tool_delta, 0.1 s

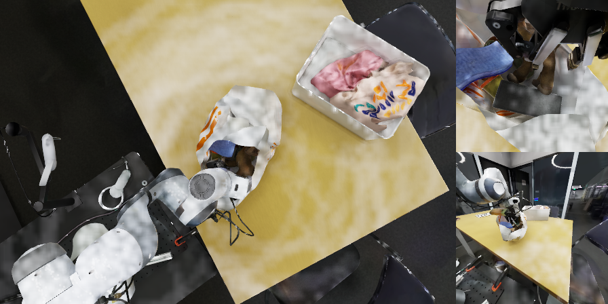R 20 1257 -5, 25 97 6, 49 -7 -87, 50. Camera 1370, 0 100 7, 100 0 0

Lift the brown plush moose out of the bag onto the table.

R503500522500500500501
